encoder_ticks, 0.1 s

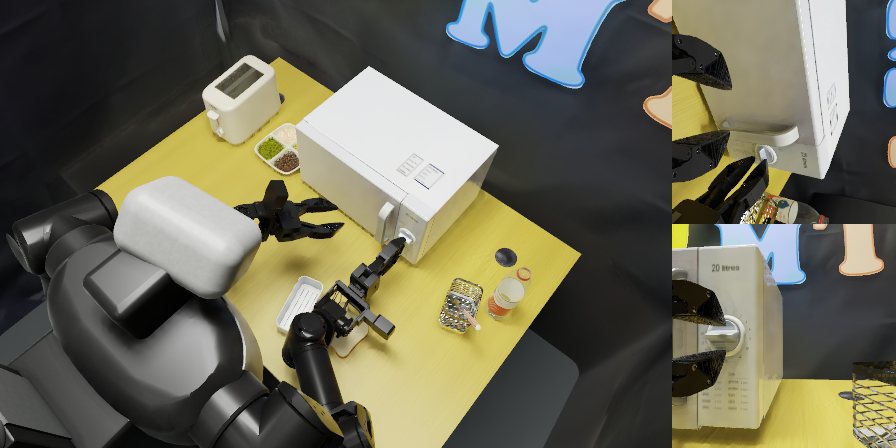R joints -15 -13 63 -85 -125 -58 24, 538 -69 133, 100 -1 0, 0 0 -100, 26. L joints 15 7 -10 -133 -3 45 -18, 468 81 184, 82 -44 -37, -47 -88 0, 44. Camera 16 -332 1194, 37 34 -86, 67 -74 -1
1874,1899,2764,1078,625,1384,2319,26,2215,2130,1937,533,2014,2556,1843,44

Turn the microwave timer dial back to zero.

1867,1901,2762,1082,623,1388,2318,26,2215,2130,1937,533,2014,2556,1843,45
